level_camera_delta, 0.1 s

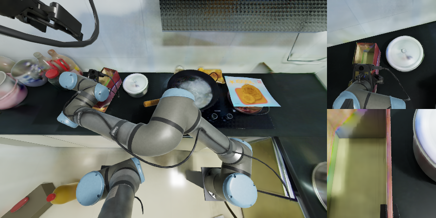R -392 646 487, 10 86 50, 97 4 -26, 5. L -265 173 315, -7 84 54, 97 18 -15, 87. Camera 773, 0 89 46, 100 0 0

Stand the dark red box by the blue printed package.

R505463485504493519495 L500500500500500500499
